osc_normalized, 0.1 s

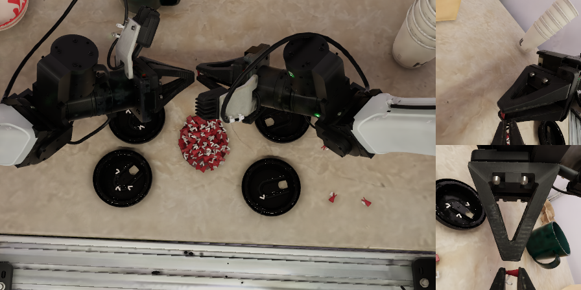R 305 10 83, 33 88 -34, 71 1 70, 13. L 296 41 93, 31 -89 -34, -63 -46 63, 5. Camera 1 6 860, 24 -2 -97, -1 -100 1

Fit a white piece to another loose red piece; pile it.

[0.000, 0.000, 0.000, 0.000, 0.000, 0.000, 0.79, 0.000, 0.000, 0.000, 0.000, 0.000, 0.000, 0.98]
